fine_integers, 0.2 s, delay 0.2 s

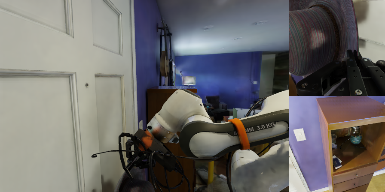R -223 387 -222, -16 60 -79, -21 76 62, 7. Camera -625 97 100, 87 48 -13, 48 -88 -3
-22349,38663,-22187,3865,-28656,-9892,663

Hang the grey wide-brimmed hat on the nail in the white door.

-26071,40298,-23970,2587,-28200,-9840,5
